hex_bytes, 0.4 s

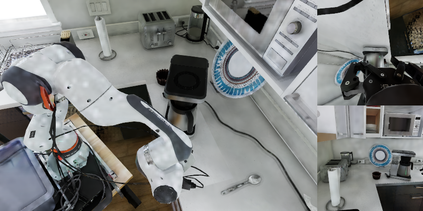R 84 770 367, 19 64 75, -97 2 22, 87. Camera 873, 0 79 62, 100 0 0

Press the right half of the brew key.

80480681B7FF8087F9004
